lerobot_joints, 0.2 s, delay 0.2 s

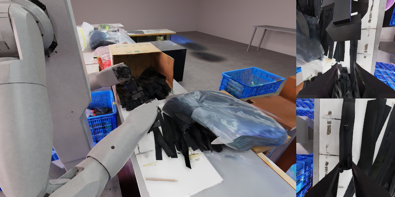R joints -1 -41 32 115 33 -34 78, 375 -134 39, -2 33 -94, 100 4 0, 30. L joints -3 16 -32 -125 -77 36 91, 381 -2 124, 28 -27 -92, -96 2 -29, 43. Camera 174 -689 628, 30 79 -54, 94 -35 0
{"right_j1.pos": -1.4, "right_j2.pos": -40.7, "right_j3.pos": 31.6, "right_j4.pos": 114.7, "right_j5.pos": 32.9, "right_j6.pos": -34.4, "right_j7.pos": 77.7, "right_grip.pos": 33, "left_j1.pos": -3.2, "left_j2.pos": 15.8, "left_j3.pos": -32.3, "left_j4.pos": -125.3, "left_j5.pos": -76.7, "left_j6.pos": 36.3, "left_j7.pos": 90.9, "left_grip.pos": 47}

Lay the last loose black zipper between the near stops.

{"right_j1.pos": 2.0, "right_j2.pos": -44.0, "right_j3.pos": 28.5, "right_j4.pos": 114.5, "right_j5.pos": 31.1, "right_j6.pos": -31.9, "right_j7.pos": 75.8, "right_grip.pos": 0, "left_j1.pos": -3.5, "left_j2.pos": 14.7, "left_j3.pos": -31.6, "left_j4.pos": -119.2, "left_j5.pos": -73.9, "left_j6.pos": 35.7, "left_j7.pos": 91.7, "left_grip.pos": 47}
